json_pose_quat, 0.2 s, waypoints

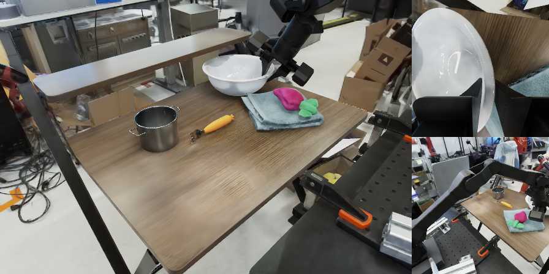R 596 -141 55, 49 0 -87, -83 -30 -47, 12. Camera 138 465 380, 63 -52 -58, -65 -76 -3
{"arm": {"position": [0.596, -0.141, 0.055], "rotation": [0.150, -0.779, 0.573, -0.206], "gripper": 0.012}}

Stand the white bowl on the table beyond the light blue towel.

{"arm": {"position": [0.595, -0.141, 0.057], "rotation": [0.148, -0.777, 0.575, -0.207], "gripper": 0.042}}
